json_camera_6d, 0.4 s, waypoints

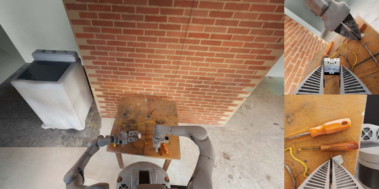R 127 505 1301, -2 70 71, 1 71 -70, 2. L -41 377 1285, 85 2 52, -7 99 9, 40. Camera 1293, 2 -70 -71
{"right": {"position": [0.127, 0.505, 1.301], "rotation": [1.000, 0.005, 0.019, 0.010, 0.712, -0.702], "gripper": 0.002}, "left": {"position": [-0.041, 0.377, 1.285], "rotation": [0.517, 0.109, -0.849, -0.070, 0.994, 0.085], "gripper": 0.040}}

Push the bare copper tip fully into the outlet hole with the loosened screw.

{"right": {"position": [0.121, 0.476, 1.276], "rotation": [0.998, 0.023, 0.057, 0.016, 0.798, -0.603], "gripper": 0.000}, "left": {"position": [-0.015, 0.384, 1.291], "rotation": [0.518, 0.104, -0.849, -0.059, 0.995, 0.086], "gripper": 0.029}}
